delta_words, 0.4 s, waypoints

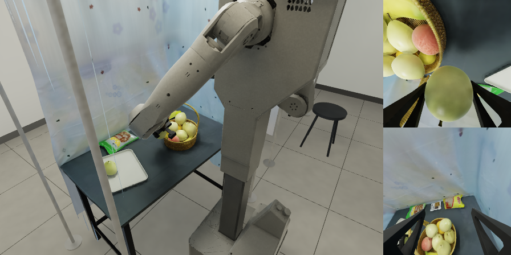R 50 596 1455, -74 34 57, 67 31 68, 89. L -186 864 1211, -13 89 44, -65 26 -72, 77. Base. Camera 1003, 0 56 83, 100 0 0

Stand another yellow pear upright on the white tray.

R right 0 L left 135 down 40 near 46 tipnear 1 ccw 13 tipright 4 close 7 B500500500
